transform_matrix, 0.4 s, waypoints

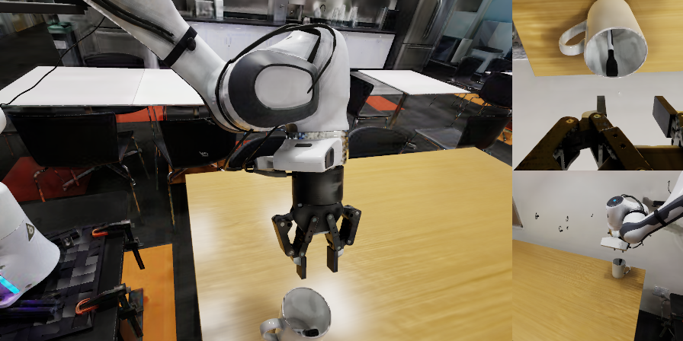R 551 -305 229, -3 -44 -90, 99 -10 2, 51. Camera 350 -480 578, 33 74 -58, 94 -34 9
matrix: 0.102 0.994 -0.029 0.551 0.892 -0.104 -0.440 -0.305 -0.440 0.018 -0.898 0.229; gripper: 0.051

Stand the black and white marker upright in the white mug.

matrix: 0.094 0.995 -0.040 0.545 0.907 -0.103 -0.409 -0.295 -0.411 0.002 -0.912 0.223; gripper: 0.050
